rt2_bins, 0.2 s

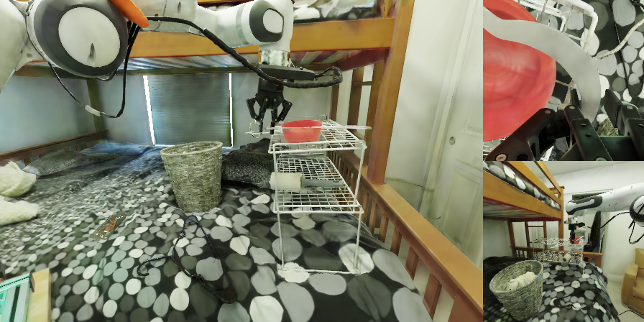R 712 42 385, -9 2 -100, -88 46 9, 32. Camera 226 -487 511, 57 77 -30, 80 -60 -1

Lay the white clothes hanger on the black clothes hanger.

0 128 128 128 128 127 129 255
